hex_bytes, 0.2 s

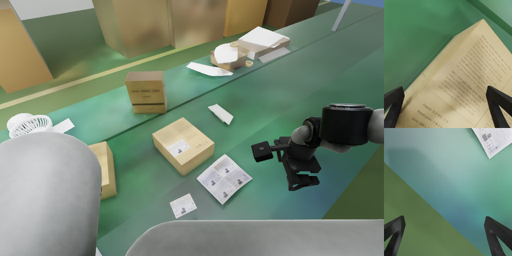R 256 459 276, 3 100 -4, 4 3 100, 89. L -616 592 224, -28 87 41, 39 -28 87, 90. Base. Camera 693, -1 71 70, 100 1 0

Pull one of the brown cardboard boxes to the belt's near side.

80080080080080080003C7A18397CF809809803020800800800
